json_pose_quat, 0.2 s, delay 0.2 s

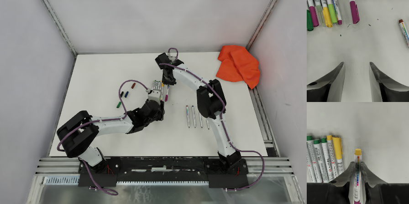R 466 -48 49, 49 -7 -87, -15 -99 -1, 10. L 273 7 74, 74 -40 -55, -34 -92 21, 34. Camera -165 10 949, 49 3 -87, 1 -100 -3
{"right": {"position": [0.466, -0.048, 0.049], "rotation": [0.016, 0.964, -0.072, 0.257], "gripper": 0.010}, "left": {"position": [0.273, 0.007, 0.074], "rotation": [0.173, 0.873, -0.108, 0.443], "gripper": 0.034}}

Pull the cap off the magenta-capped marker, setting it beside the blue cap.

{"right": {"position": [0.433, -0.043, 0.080], "rotation": [-0.094, 0.940, -0.160, 0.287], "gripper": 0.000}, "left": {"position": [0.274, 0.008, 0.074], "rotation": [0.173, 0.873, -0.107, 0.443]}}
